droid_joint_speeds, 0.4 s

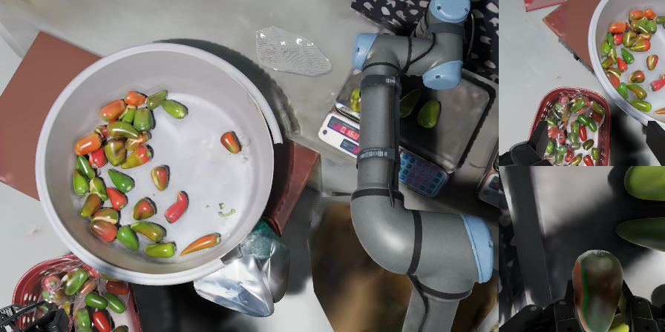R joints -118 -139 -51 -80 90 117, 652 -697 168, 0 -1 -100, -56 83 -1, 40. L joints -45 -55 -110 -84 70 41, 380 266 479, 49 1 -87, -1 -100 -1, 88. Camera 245 -100 1609, 21 -8 -97, -37 -93 0

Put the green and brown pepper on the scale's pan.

[0.00, -0.03, -0.09, 0.12, 0.00, 0.00, 1.00, 0.00, 0.00, 0.00, 0.00, 0.00, 0.00, 0.00]
